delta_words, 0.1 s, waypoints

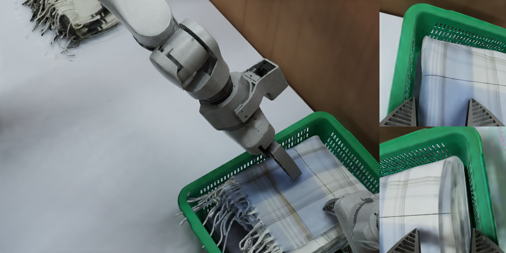R 254 959 383, -7 94 34, 39 34 -85, 62. L 165 963 507, 51 86 -8, 53 -39 -76, 63. Camera 1079, 0 85 52, 100 0 0

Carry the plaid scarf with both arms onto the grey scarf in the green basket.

R left 6 away 7 ccw 1 tipleft 1 open 18 L right 1 up 2 near 5 tipnear 1 open 19
